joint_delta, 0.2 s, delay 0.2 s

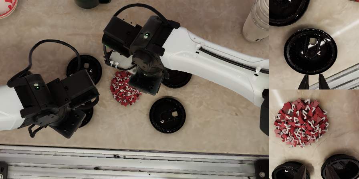R joints 58 126 105 -70 0 -9, 225 -43 57, -2 -3 -100, 92 -39 0, 32. L joints -62 92 58 -52 0 -27, 133 153 53, 3 -5 -100, -58 -82 2, 18. Camera 1 6 860, 24 -2 -97, -1 -100 1

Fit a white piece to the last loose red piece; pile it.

R446366316608502326499 L506534536525502505501
